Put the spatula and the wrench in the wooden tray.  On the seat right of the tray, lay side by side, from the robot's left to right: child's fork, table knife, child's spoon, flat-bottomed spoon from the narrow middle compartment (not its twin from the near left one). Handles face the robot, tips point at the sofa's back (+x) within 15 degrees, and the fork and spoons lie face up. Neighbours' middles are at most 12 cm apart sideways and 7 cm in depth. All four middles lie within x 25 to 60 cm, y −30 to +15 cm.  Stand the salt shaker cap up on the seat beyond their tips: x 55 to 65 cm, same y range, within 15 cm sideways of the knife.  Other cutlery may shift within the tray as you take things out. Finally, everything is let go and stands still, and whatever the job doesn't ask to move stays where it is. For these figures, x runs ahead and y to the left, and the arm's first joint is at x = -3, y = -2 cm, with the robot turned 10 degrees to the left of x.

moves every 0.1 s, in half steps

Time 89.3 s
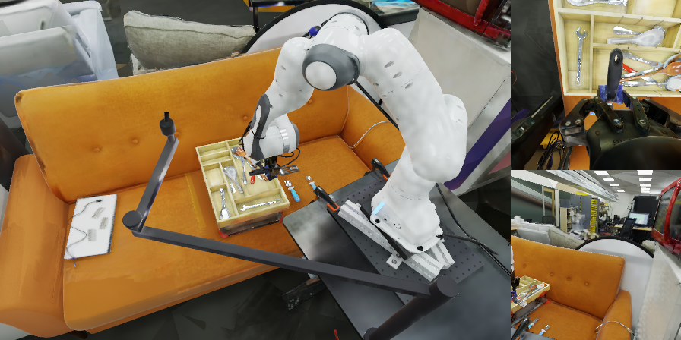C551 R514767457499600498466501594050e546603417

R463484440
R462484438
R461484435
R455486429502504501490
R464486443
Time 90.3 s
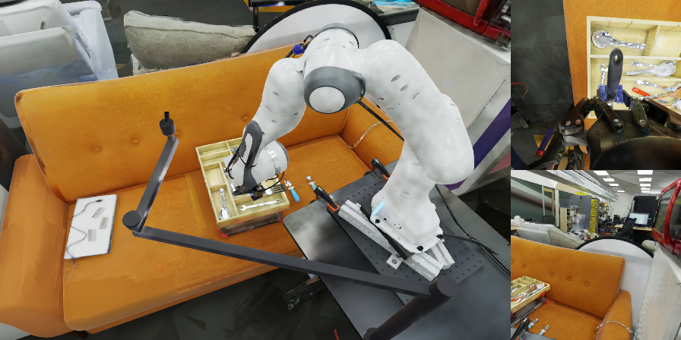C551 R499766432498600499468500595050e540604400

R453526473
R458532486
R469546497
R482554502
R488554504
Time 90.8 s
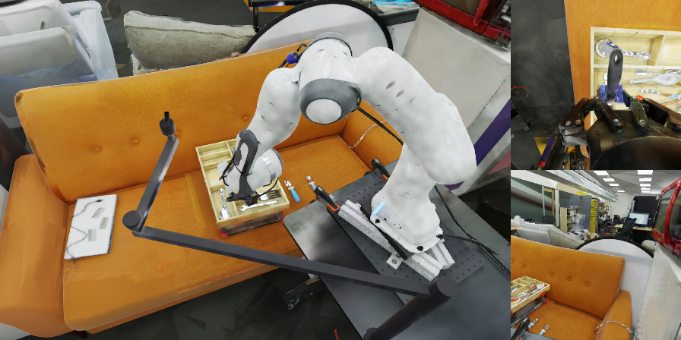C551 R494770429498600499468500595050e538608397

R490544503
R487538501
R485532500
R485530500
R486530503
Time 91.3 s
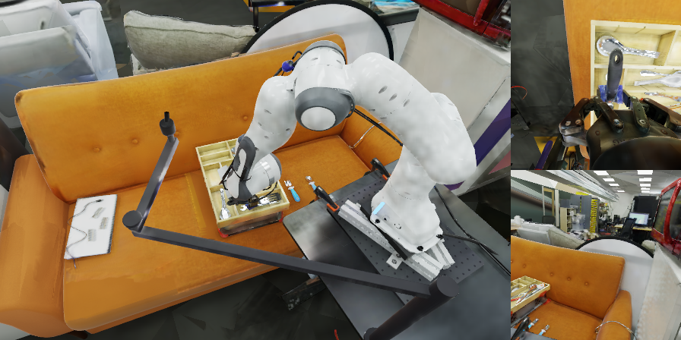C551 R494776428500600499467501595050e536612397

R488530504
R488530504
R488526504
R487522506
R487516506
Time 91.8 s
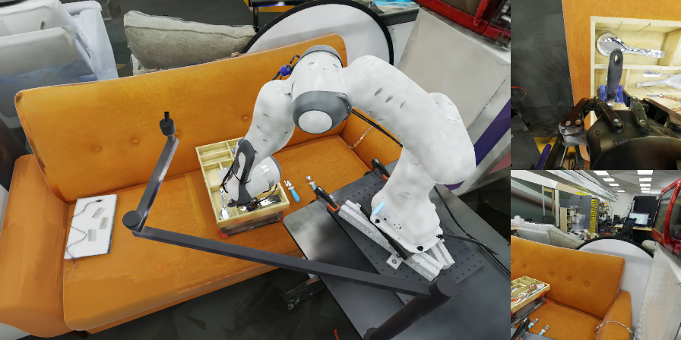C551 R494779428500600499468501595050e535615398

R487512506
R488510504
R488508504
R490508503
R495506502
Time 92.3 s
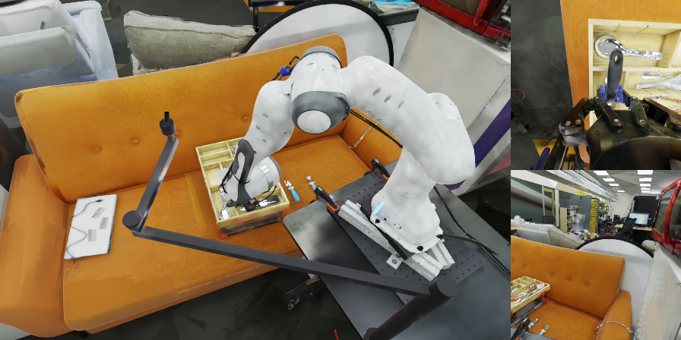C551 R493779429499600499468500595050e535616399

R497504501
hold
hold
hold
R500500500500500500514
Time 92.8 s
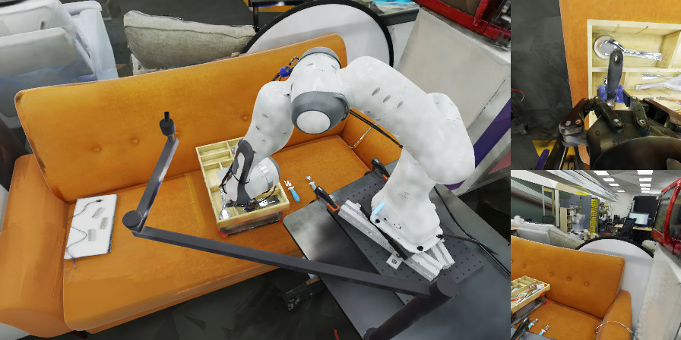C551 R493780429498600499469500595050e534617399

R500500500500500500512
R500500500500500500512
R500500500500500500507
hold
hold
